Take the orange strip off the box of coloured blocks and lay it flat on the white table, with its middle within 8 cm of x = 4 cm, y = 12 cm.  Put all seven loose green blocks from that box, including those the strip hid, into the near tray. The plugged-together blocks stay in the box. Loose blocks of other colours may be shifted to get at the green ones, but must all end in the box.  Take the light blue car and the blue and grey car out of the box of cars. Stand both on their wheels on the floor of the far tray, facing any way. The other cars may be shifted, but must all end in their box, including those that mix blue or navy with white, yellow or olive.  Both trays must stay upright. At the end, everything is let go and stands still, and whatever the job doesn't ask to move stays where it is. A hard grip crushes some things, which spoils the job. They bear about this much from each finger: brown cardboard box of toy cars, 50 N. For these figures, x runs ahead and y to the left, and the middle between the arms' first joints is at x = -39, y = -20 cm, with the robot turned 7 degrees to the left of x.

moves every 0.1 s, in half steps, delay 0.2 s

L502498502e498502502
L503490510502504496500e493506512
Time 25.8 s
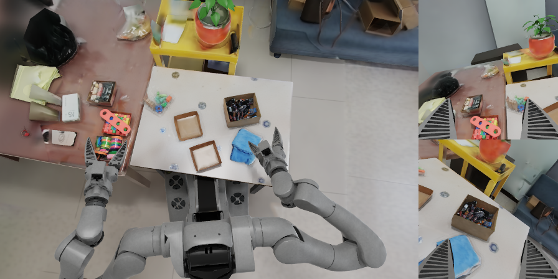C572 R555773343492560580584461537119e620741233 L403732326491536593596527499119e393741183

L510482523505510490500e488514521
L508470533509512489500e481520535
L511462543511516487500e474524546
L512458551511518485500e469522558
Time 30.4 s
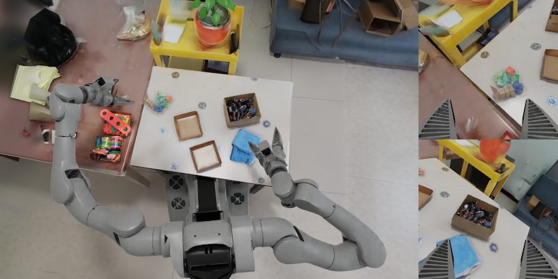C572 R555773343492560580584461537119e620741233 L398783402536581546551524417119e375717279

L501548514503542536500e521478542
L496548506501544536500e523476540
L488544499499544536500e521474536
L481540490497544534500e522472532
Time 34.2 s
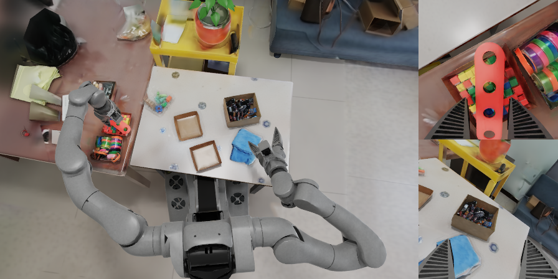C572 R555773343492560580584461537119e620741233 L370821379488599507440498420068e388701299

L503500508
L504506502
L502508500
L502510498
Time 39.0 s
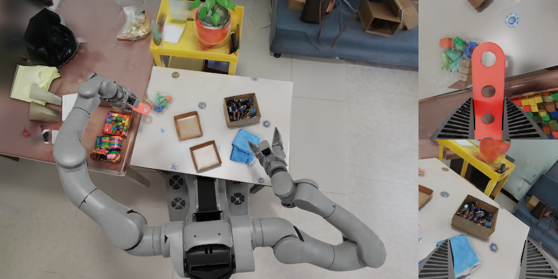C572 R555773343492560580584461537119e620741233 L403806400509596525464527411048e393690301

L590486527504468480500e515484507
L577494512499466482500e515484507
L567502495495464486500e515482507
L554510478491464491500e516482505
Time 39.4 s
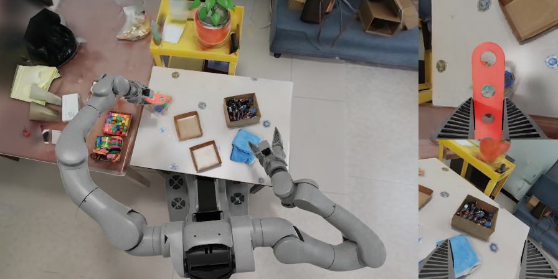C572 R555773343492560580584461537119e620741233 L422804405517593531491533406048e396686302

L541520459486466495500e516482505
L529528442484466499500e516482505
L516530427482468505500e516482503
L505532410479472508500e516484503
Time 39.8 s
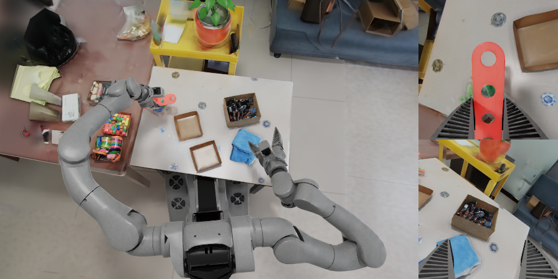C572 R555773343492560580584461537119e620741233 L432808398514595527518524405048e399683304

L496530399477474512500e514484503
L486526393477478514500e514484503
L482520390477482516500e512486501
L476514394479484516500e512488501
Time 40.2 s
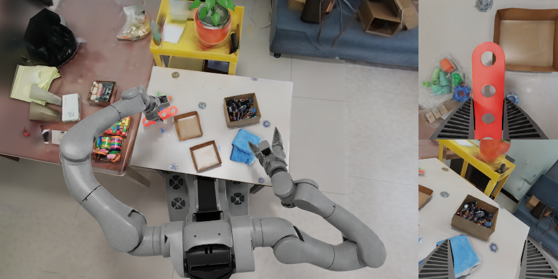C572 R555773343492560580584461537119e620741233 L431814377503599513536511407048e402680304

L476508402481488517500e510488501
L473502412483492517500e510490501
L478498426485494513500e508492501
L482498446489496509500e504494500
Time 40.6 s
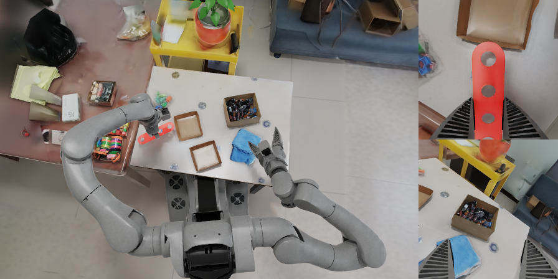C572 R555773343492560580584461537119e620741233 L427816356491600498544502410048e404678304

L488498469494498506500e502496500
L495498486e502498500
L498498494
L500500496
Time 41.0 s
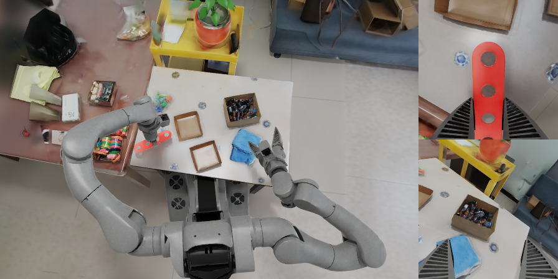C572 R555773343492560580584461537119e620741233 L424816350487599493545500411048e404677305

L500500496
L500500496
L500500496
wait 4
L500530500e501520510
L500588500e506558525
L502606500e508570529
L503564492e505542516
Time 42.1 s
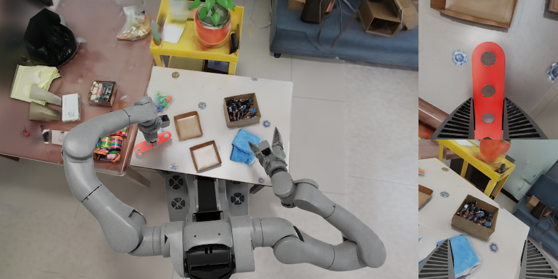C572 R555773343492560580584461537119e620741233 L424823350487599493545500411048e405680306

L504520498
L502504504
L502502504
L502502504
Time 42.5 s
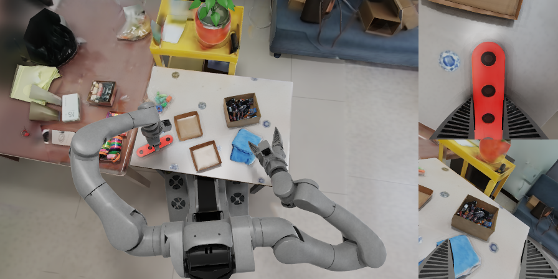C572 R555773343492560580584461537119e620741233 L424831349487599492545499411048e406687309

L500502504
L500502504
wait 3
L500500500502500500516
L500500500502500500516
L502500496498500500510
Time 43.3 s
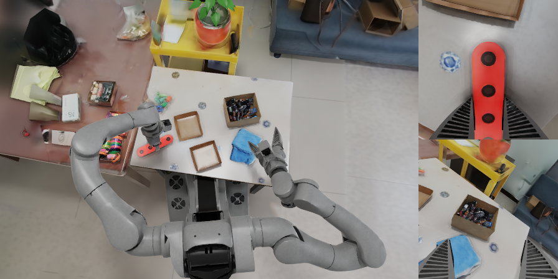C572 R555773343492560580584461537119e620741233 L424831350487599493545500411054e406687309

hold
hold
hold
hold
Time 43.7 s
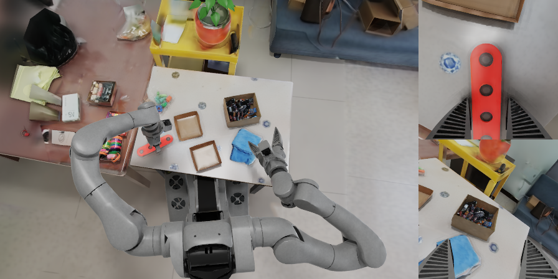C572 R555773343492560580584461537119e620741233 L425831349487599492545499411062e406686309

L498488500
L498478500
L500470502
L500468502
L500468502e513462493
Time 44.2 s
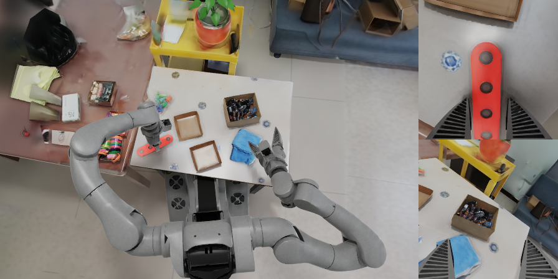C572 R555773343492560580584461537119e620741233 L424828349487599492545499411062e406684308

L502468502e517460493
L511462513
L508466507
L506480500
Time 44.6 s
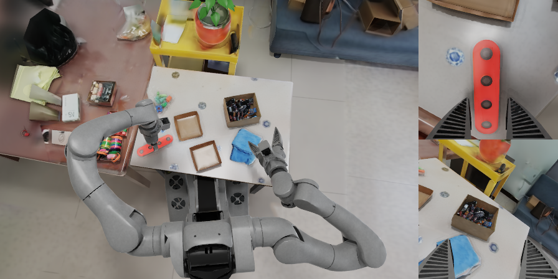C572 R555773343492560580584461537119e620741233 L423822349486599493545500411062e407680307

L504490500
L504496496
L504496496
L504498498
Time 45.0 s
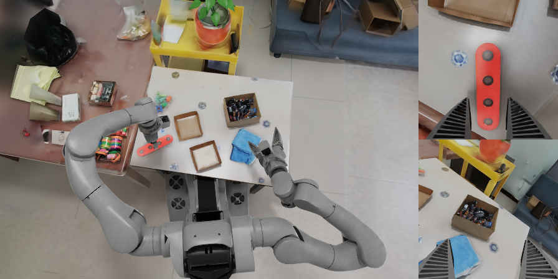C572 R555773343492560580584461537119e620741233 L424820349487599493545500411062e407677306

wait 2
L490496505502496498500e492498495
L460490519508484497500e471492480
L425484536517470493500e447488462
L392476552525458488500e426486440
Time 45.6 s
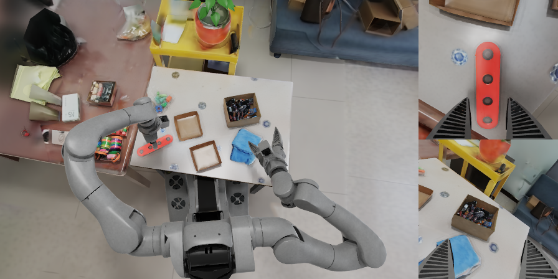C572 R555773343492560580584461537119e620741233 L421819349488599494549500413062e403676303

L373472556529448482500e412488421
L367470554534440479500e407498407
L368476544536436477500e410510399
L381484535536438477500e420522397
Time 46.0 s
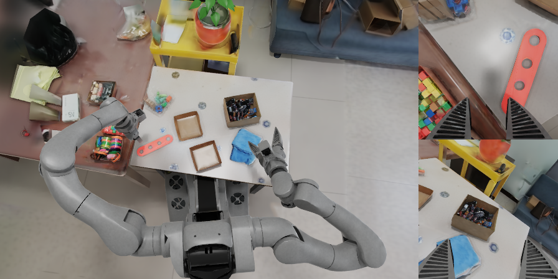C572 R555773343492560580584461537119e620741233 L397816358498600509577507436062e389676290

L400490526532444476500e433532405
L420498518528450478500e448538418
L443504514521462484500e463536437
L469500512513478491500e479524462
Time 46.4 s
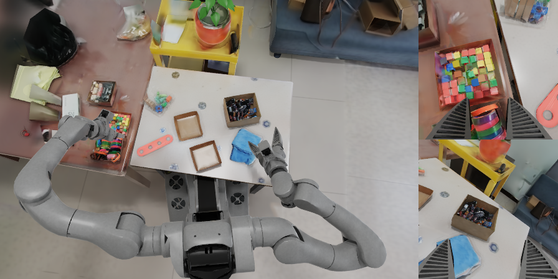C572 R555773343492560580584461537119e620741233 L376816361506595530596503473062e376680273

L485500507506490496500e491510485
L494500504
L496496506
L496498504
